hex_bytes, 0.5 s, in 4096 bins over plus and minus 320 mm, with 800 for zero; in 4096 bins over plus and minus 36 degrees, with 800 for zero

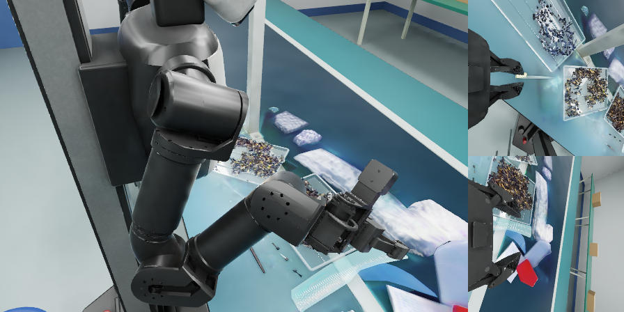R 324 587 490, 66 60 45, 57 -1 -82, 92. L -233 770 1216, 42 88 -21, -44 -1 -90, 19. Camera 812, 0 61 79, 100 0 0

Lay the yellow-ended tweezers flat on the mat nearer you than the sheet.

8008008008008008000007EC7EC8278157F97FDB12
